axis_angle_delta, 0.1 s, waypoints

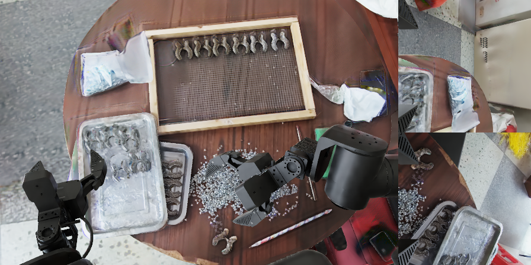R 268 -41 105, 0 60 -80, 97 19 15, 108. L 481 237 139, 81 -10 -58, -14 -99 -2, 108. Camera 165 46 1031, 27 -11 -96, -37 -93 0

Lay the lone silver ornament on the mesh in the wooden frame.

right position: -7.4 -2.5 -3.0; rotation: -0.39 0.65 0.66 11.3
